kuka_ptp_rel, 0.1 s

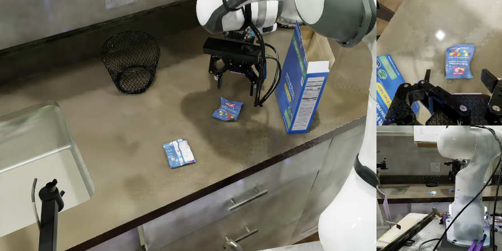R joints 17 18 -8 -118 7 125 38, 527 92 79, -21 2 -98, 53 84 -9, 88. Camera -243 352 824, 66 -11 -74, -16 -99 0

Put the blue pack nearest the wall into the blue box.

PTP_REL {A1 -0.60, A2 0.69, A3 0.41, A4 0.71, A5 0.87, A6 -0.47, A7 -1.62}
GRIP(88.4)
